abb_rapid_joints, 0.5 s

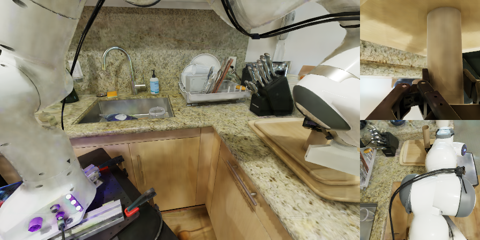R joints -48 40 3 -91 84 132 -122, 646 -473 123, 86 18 -48, -21 98 -1, 48. Camera 35 -435 368, 63 63 -46, 71 -71 0
MoveAbsJ [-48.5,39.7,2.6,-91.1,84.1,132.3,-122.0], vmax, fine, tool0;
g_MoveTo 47.9;

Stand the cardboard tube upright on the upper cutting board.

MoveAbsJ [-49.0,40.5,3.1,-90.4,84.6,132.0,-122.9], vmax, fine, tool0;
g_MoveTo 8.5;
